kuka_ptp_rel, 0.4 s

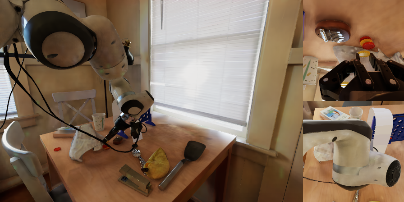R joints -33 52 42 -103 5 120 -126, 526 183 53, -41 56 -72, -80 -60 -1, 30. Camera 174 -503 434, 70 68 -23, 70 -71 0

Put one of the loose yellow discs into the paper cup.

PTP_REL {A1 7.58, A2 -11.22, A3 1.12, A4 -2.10, A5 -3.28, A6 7.82, A7 13.98}
GRIP(0.0)
